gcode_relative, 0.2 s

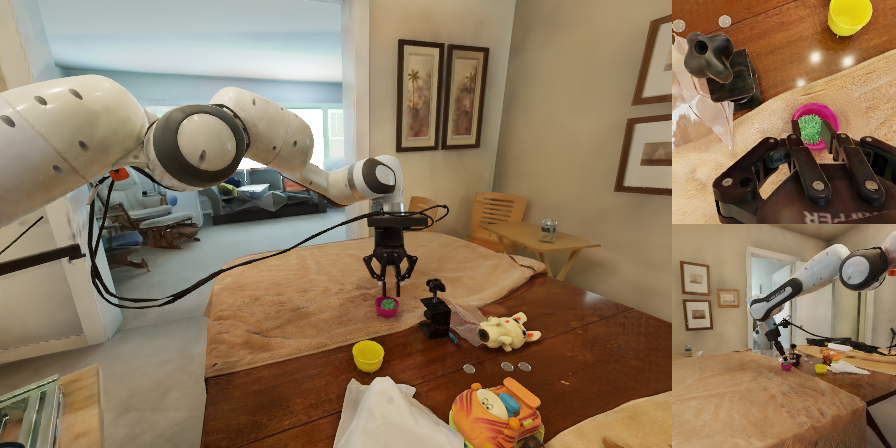R 703 -79 66, -31 -32 -90, -72 70 0, 30. Camera 204 -451 405, 63 73 -26, 75 -66 -2

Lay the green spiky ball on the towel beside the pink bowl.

G91 G1 X-0.5 Y0.0 Z0.3 A0.0 B0.0 C0.0 S30.1
